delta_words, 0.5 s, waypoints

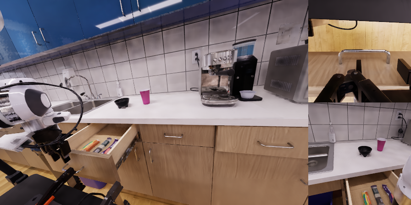R -450 308 332, 0 100 1, -97 0 24, 60. Camera 432, -4 30 95, 99 14 0

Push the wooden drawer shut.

R right 6 down 7 away 40 tipaway 3 cw 1 tipright 1 close 1
